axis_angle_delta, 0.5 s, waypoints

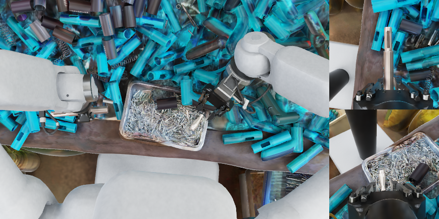R 297 -122 84, -38 30 -87, 54 84 5, 29. L 280 194 97, 1 0 -100, 98 17 1, 21. Camera 115 -30 1260, 16 1 -99, 9 -100 0

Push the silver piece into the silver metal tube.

right position: -1.9 1.5 -4.2; rotation: 0.00 0.33 0.94 1.2; gripper: 3.0
left gripper: 0.0
